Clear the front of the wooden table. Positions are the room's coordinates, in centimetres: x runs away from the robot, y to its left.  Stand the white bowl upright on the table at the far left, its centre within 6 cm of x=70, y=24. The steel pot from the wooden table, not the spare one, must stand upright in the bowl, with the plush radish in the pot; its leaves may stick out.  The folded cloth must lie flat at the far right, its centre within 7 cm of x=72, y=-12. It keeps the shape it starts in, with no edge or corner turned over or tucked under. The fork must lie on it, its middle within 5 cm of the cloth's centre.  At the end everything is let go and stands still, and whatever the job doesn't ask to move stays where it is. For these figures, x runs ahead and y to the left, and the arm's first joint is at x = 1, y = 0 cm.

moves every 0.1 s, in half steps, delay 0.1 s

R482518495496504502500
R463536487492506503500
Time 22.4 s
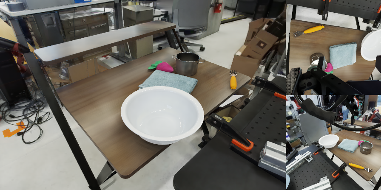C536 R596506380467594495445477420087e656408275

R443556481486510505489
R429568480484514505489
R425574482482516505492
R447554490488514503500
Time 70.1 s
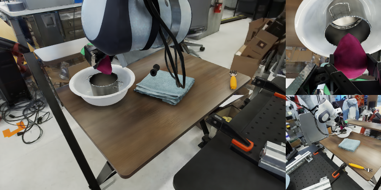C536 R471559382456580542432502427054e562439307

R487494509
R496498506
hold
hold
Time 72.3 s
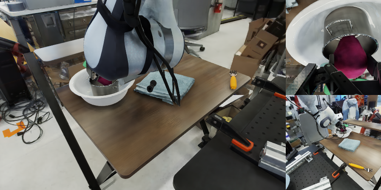C536 R470571383456579543430499429054e558448312

R494512504
R494506504
R494504502
R494502502
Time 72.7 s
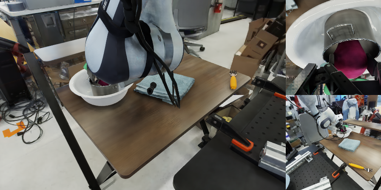C536 R470572383456579542430499428054e558450313

R496502502
hold
hold
hold
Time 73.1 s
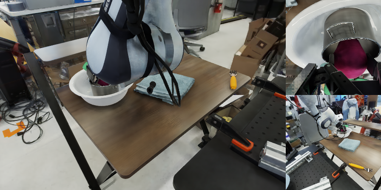C536 R469573384455579542432500427054e558450313

hold
hold
hold
hold
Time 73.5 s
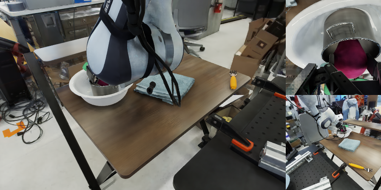C536 R469573384455579542432500427054e558450313

R500500500500500500514
R500500500500500500514
R500500500500500500515
R500500500500500500509
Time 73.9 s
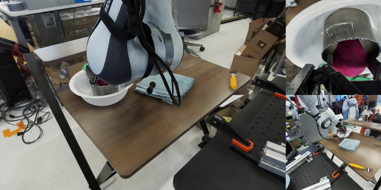C536 R469573384455579542432500427064e558450313

hold
hold
hold
hold
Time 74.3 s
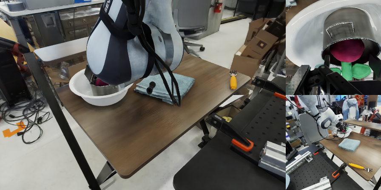C536 R469573384455579542432500427069e558449313

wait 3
R509476491
R517452483
R546418476494512500500
R575390466486522497500
R603402470482528495500
R619424471476530494500
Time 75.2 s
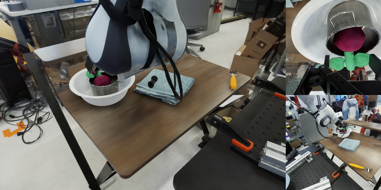C536 R472565384457579544428499431069e560444310

R628452478474530494500
R608476484478522494500
R607484490480522494495
R607488490480524494495
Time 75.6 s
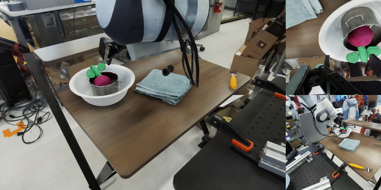C536 R485558385464582543420496441068e565434304

R613488491478528494500
R589488485480522496500
R589486485480522498500
R595486486478524498500
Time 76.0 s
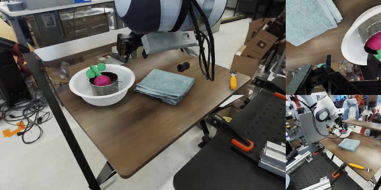C536 R497558387471586542413495451064e569430302

R607486490476526498500
R587484485480520498500
R588484483480522500500
R592486481478524500500
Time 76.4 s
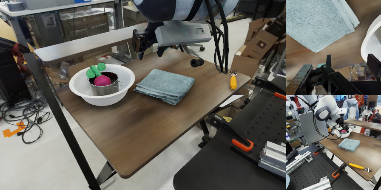C536 R509558390477589540408494461064e572426302

R604488482476528500500
R584488481480522500500
R584486481478522502493
R588488481478524502493
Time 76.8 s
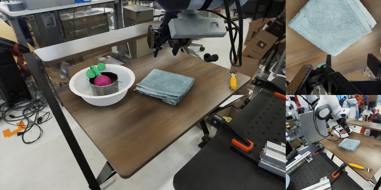C536 R521557393482591536404493472063e575423302

R598488482476526502500
R578488480480520502500
R580488478478520502500
R582490478478522502500
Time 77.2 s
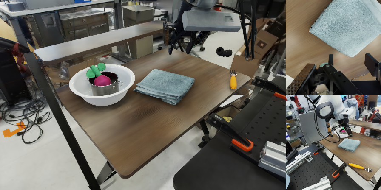C536 R533557395487594532402492483057e578421303

R594490479476526500500
R576492476480520500500
R576492476478520502500
R578492476478522502500
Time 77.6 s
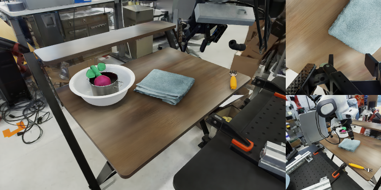C536 R545556398492596528400493495057e581418303

R590492479476526502500
R570492477480520504500
R570494475478522504494
R574494476478522504494
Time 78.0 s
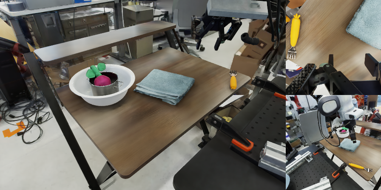C536 R557555400496597522400495506056e584417305

R586496481476526504495
R568496479480520504500
R568496479479522506500
R572496482477524506500
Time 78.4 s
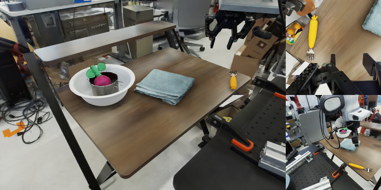C536 R569555401500599517402497517050e587416306

R583496485475528506500
R566496483479522506500
R557508485479520506500
R544520481479520506500
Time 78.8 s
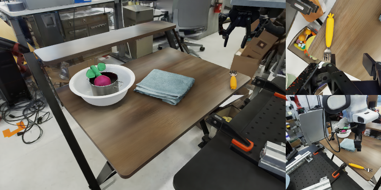C536 R581555403502599510404499528050e588415309

R537528483481518507500
R531528488484518505500
R519524489488514505500
R505526488490510505500
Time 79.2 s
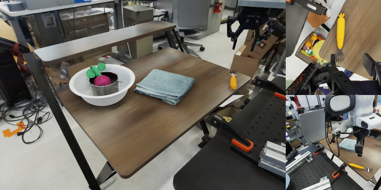C536 R589558403503600504407501536050e589416313

R495528488492506505500
R491530487492504505500
R491528489494502506500
R493526491494500506500
